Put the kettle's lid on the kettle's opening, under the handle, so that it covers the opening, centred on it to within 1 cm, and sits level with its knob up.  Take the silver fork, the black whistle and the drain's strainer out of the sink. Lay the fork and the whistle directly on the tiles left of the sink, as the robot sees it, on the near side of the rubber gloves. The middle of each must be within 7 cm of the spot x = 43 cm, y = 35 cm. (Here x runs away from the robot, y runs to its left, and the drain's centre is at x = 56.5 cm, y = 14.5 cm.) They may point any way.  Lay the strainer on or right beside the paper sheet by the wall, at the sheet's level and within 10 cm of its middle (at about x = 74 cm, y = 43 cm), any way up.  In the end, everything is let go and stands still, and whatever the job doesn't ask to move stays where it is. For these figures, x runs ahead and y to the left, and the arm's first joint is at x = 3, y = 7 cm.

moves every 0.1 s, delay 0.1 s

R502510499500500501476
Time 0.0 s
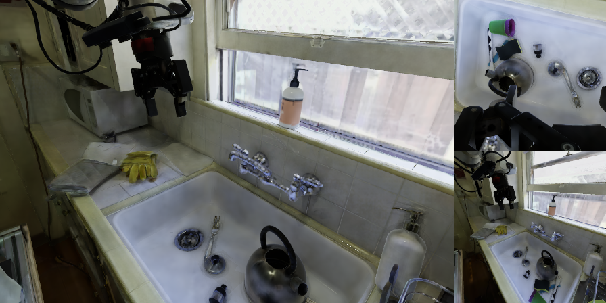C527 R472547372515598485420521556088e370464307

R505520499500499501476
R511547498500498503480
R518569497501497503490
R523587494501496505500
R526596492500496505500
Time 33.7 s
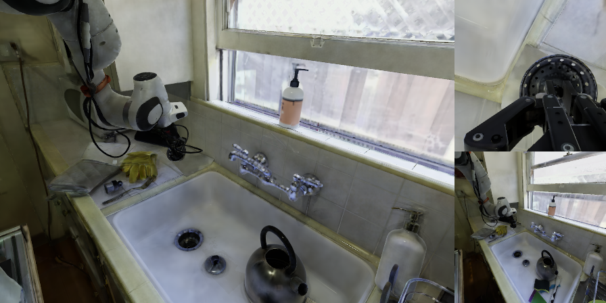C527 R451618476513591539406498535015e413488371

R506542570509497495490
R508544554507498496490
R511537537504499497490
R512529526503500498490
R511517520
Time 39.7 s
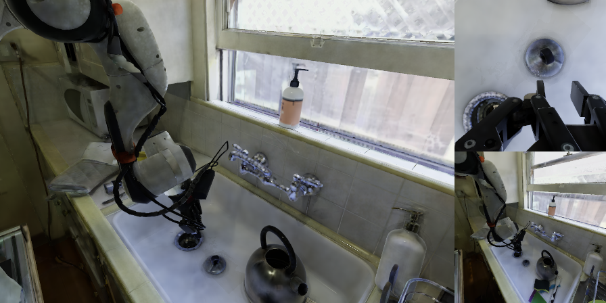C527 R483654397535593493489496401034e436494358

R511526502504482498500
R514531497504480497500
R511530498504483499500
R510528498504485500500
R506523503503491501500
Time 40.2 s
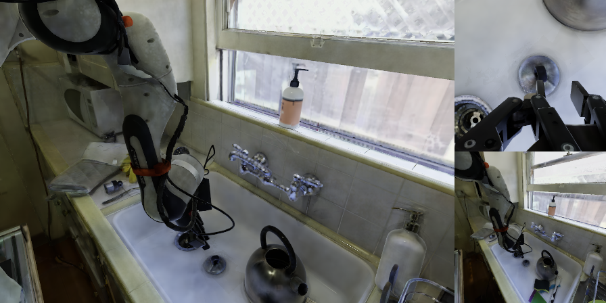C527 R489659391544590504514497401034e440499358

R502518509503495502500
R498514513503498503500
R496512515503499503500
R496512514503499503500
R496512512502499503500
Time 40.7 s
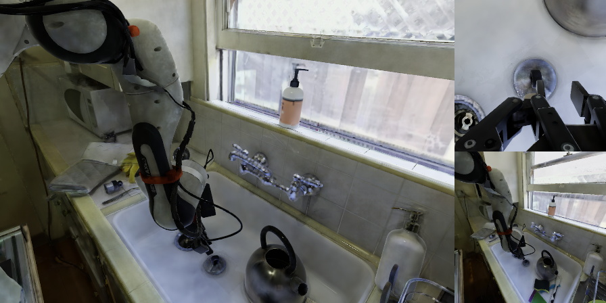C527 R491661391545589507519498402034e443501356

R497512509502500503500
R498509505
R499506502
R499502500
hold
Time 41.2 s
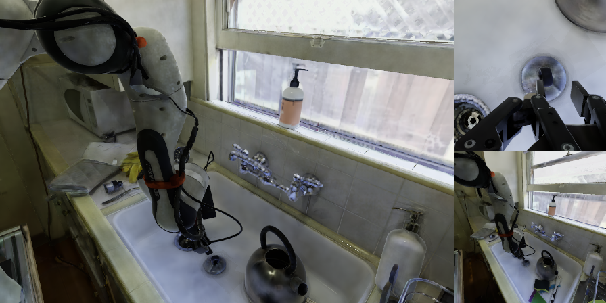C527 R490665393543590508519500402034e445504356

R498497500
R498497501
R498497500
R499497500
R500497499
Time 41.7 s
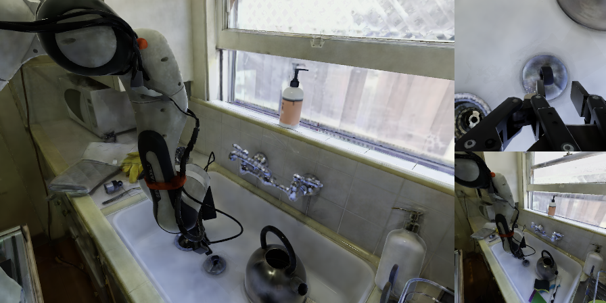C527 R490665393542590509519501402034e446505356

R500497499
R500497499
R500497499
R503506501
R506515502499499499500
R510530504
R514544505499498499500
R513547505
R511546503
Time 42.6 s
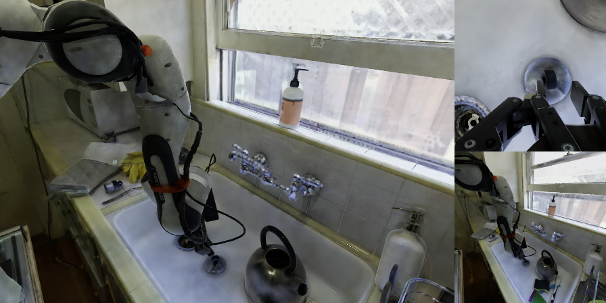C527 R492670394542590509521500402034e447509357

R508539502
R506532503
R505522503
R505516503
R505511502
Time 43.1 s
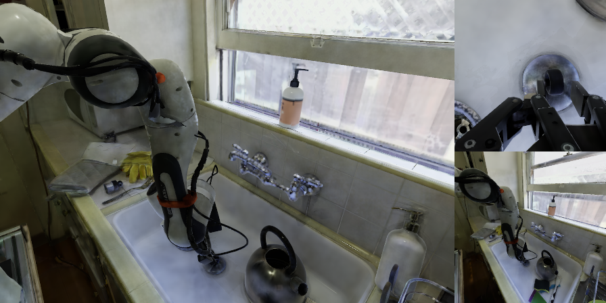C527 R493679394541591509522500402034e451517358

R504509502
R503509501
R503509501
R502509500
R501507500
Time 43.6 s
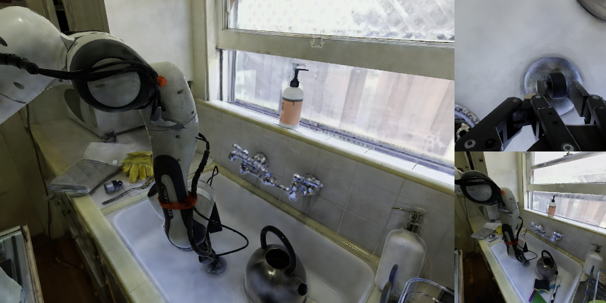C527 R494680395542590509521500402034e451518358

R501504500
hold
hold
R500498500
R500498500
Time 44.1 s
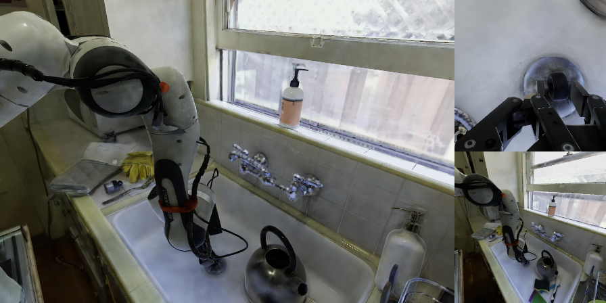C527 R494682395543590509521500402034e452520358

R499498499
R499498499
R499498499
R499498499
R499498499
R499498499
R499498499500500501466
R499498499500500501466
R499498499500500501470
R499498499500500501480
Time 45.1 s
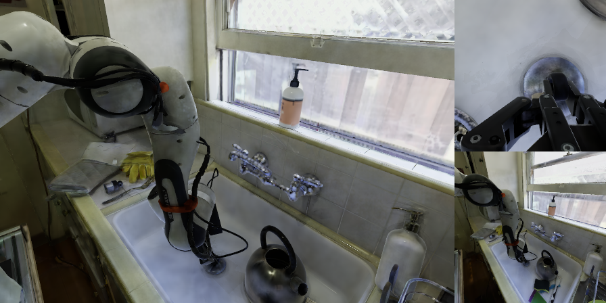C527 R494681395543590509521500402016e452520358

R499499499500500501484
R498499499500500501484
R498499499500499501484
R498499500
hold
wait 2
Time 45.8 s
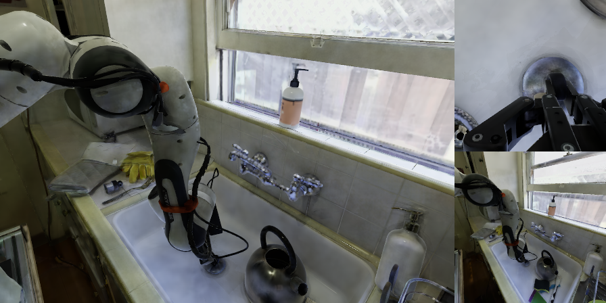C527 R494681395542590509521500402016e452519357

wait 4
R500491500
R500482500
R503467496
R506455492500499499490
R516443479500495497490
R524435468500492496490
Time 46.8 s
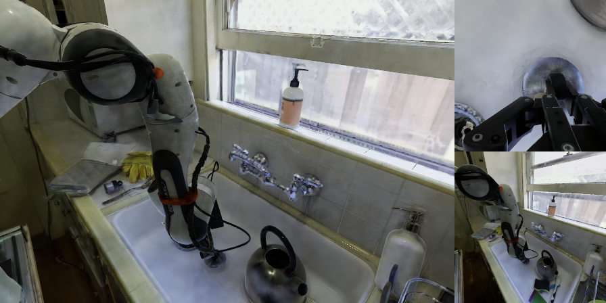C527 R495673395542590511524501403016e450513355

R532431457501489495490
R537430451501488495490
R543439448502486496490
R547448447503484497490e506482415
R547465452503484499490e514503410
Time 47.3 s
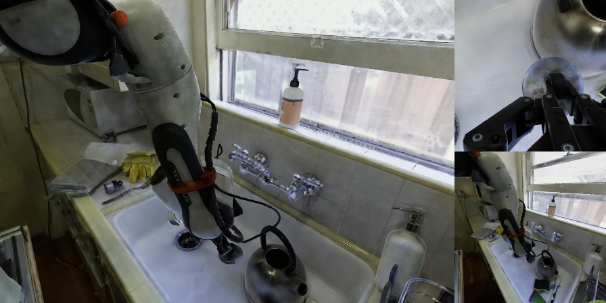C527 R508650379544588519540500409016e448498338

R548480457504485500490e518520412
R542493469504488500490
R534503483504491501490
R521510503504494501490
R513511516504496501490
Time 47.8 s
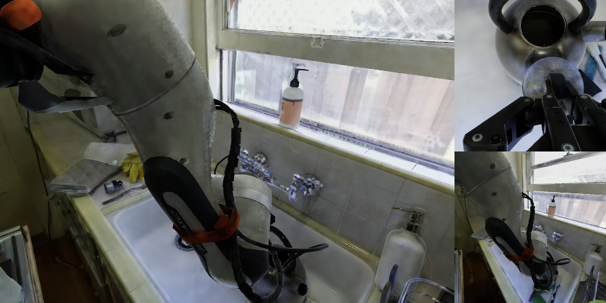C527 R522640359541587527555500416016e451498312

R509510520503498501490
R508508516
R508506511
R509506508
R507506506
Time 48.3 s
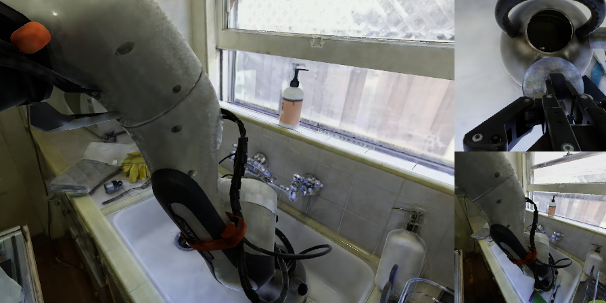C527 R523640363540587530557502418016e452501311

R505506504
R502505502
R501503500
hold
R500498499
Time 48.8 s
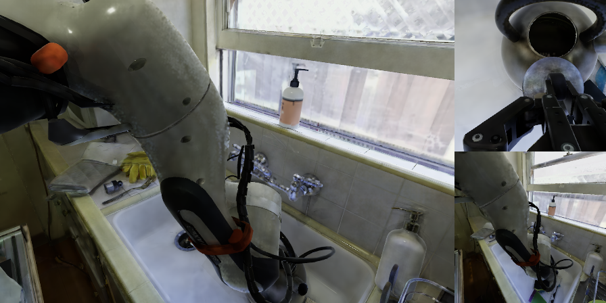C527 R524643364539587530557503418016e454503311

R499497499
R499497499
R499497499
R499497499
R499497499
R499497499
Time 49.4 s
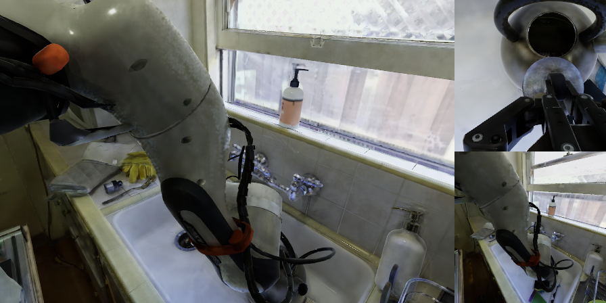C527 R524643364539587530556503418016e454503311

R499497499
R506499504
R513501509
R526503517
R537506525
R542510529
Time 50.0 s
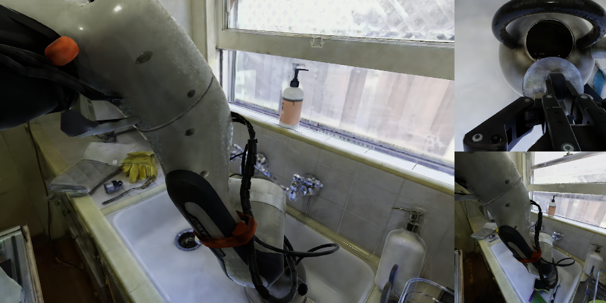C527 R529641367540587529556502417016e455505316

R543515530
R533522523
R523526514
R514528506
R508528500
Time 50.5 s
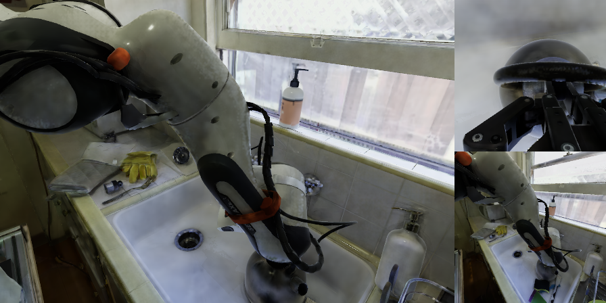C527 R540642376541586529557501418016e458511326

R505523498e509521493
R503518498e507516492
R502514499
R500513498
R498513498
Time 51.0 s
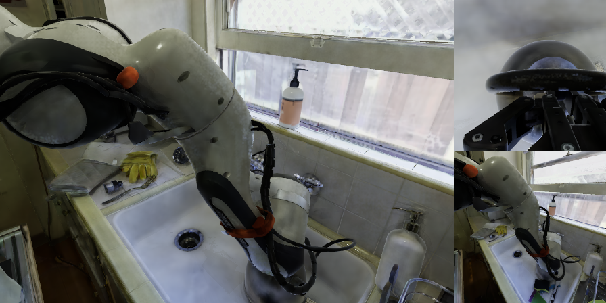C527 R542645375541586530554503416016e460515326

R497512499
R498511499
R500508499
R502504498
R502502498
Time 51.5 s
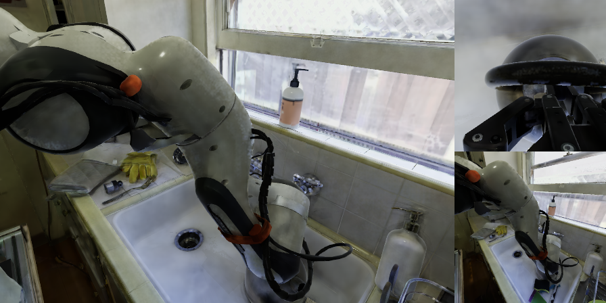C527 R541648376539587530556503417016e460516325

R501502499
R500502500
R500502500
R500502500
R500502500
R499502500
R499502500
R499502500
